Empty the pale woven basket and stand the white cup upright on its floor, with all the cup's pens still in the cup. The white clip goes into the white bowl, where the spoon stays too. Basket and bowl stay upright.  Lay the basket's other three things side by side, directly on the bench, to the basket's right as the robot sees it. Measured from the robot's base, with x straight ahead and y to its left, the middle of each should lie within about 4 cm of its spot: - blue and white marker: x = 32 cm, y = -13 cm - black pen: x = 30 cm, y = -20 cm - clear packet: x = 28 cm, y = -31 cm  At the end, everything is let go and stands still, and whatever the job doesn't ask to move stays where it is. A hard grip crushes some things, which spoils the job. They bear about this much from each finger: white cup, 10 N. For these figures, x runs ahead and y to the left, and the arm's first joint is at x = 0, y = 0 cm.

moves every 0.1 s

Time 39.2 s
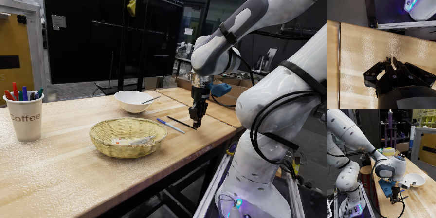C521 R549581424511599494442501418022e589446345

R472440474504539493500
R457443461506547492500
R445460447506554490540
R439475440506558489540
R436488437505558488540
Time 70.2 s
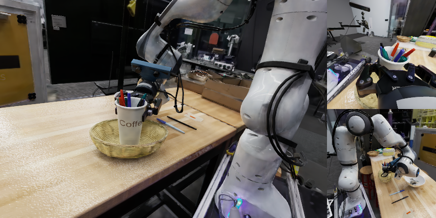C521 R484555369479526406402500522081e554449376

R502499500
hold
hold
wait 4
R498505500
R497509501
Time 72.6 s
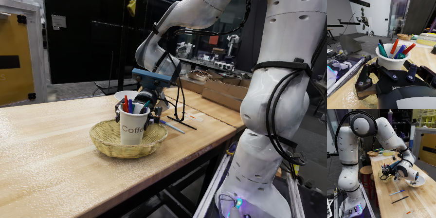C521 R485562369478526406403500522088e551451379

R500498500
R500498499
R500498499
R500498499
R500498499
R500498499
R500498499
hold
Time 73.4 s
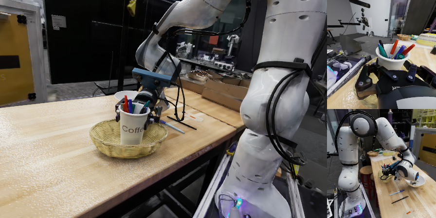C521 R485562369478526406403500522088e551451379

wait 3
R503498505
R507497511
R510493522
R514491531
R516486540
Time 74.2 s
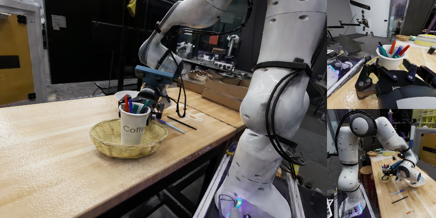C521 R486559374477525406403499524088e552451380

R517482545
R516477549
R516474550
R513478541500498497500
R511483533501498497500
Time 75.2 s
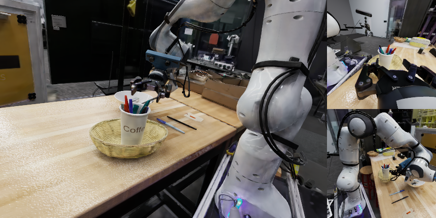C521 R491548394476525406403498524088e554452384

R506503502500498497500
R504502502
R502501502
hold
hold
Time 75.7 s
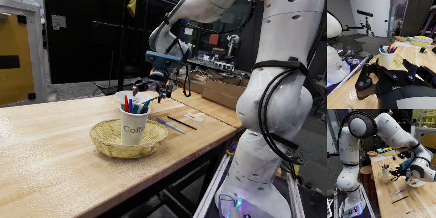C521 R492548395478526406403501523088e554453385

hold
hold
hold
hold
hold
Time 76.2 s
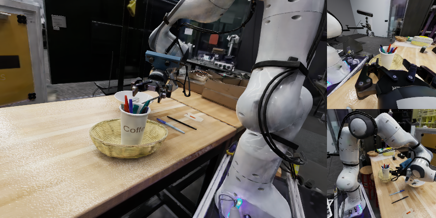C521 R492548394479526406403501522088e554453385

hold
hold
hold
hold
hold
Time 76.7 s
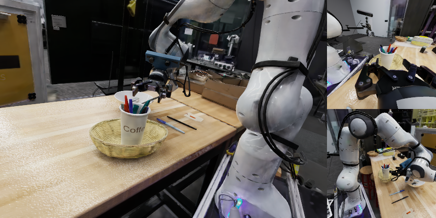C521 R492548394478526406403501522088e554453385

hold
hold
hold
hold
hold
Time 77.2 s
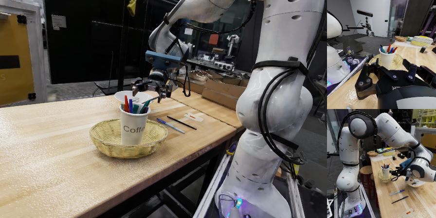C521 R492548394478526406403501522088e554453385

done
